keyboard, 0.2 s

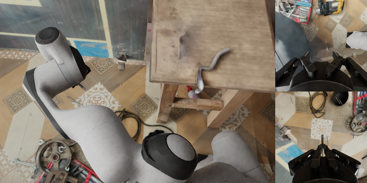R -260 826 406, -2 100 5, -64 3 -77, 9. L -129 731 -424, -4 100 -1, 96 3 -27, 85. Camera 1057, 0 92 40, 100 0 0

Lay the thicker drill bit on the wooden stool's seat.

R> d31 r51 w5 e3 x9
